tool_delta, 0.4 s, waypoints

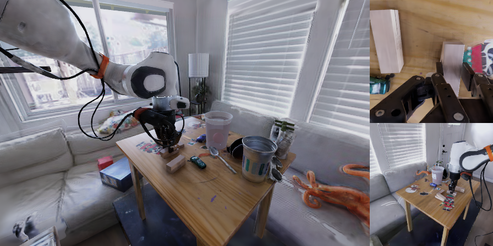R -75 324 522, 0 100 0, -74 0 67, 30. Camera 356, -1 38 92, 100 2 0

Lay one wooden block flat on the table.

R502492482500500500470
